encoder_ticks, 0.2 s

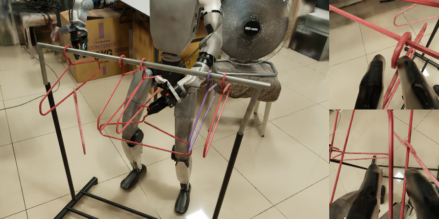R joints -17 -65 14 19 75 50 27, 317 -258 852, 59 46 -66, 18 -88 -44, 26. L joints -35 27 -43 57 -22 -13 -33, 377 82 740, 58 -62 -54, -78 -61 -14, 16. Camera 1146 467 1317, -77 -33 -55, -42 91 5
1853,1312,2204,2259,2903,2612,2360,26,1648,2354,1557,2701,1798,1899,1675,16

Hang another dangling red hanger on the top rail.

1853,1312,2204,2259,2903,2612,2360,27,1649,2354,1551,2698,1803,1897,1676,14
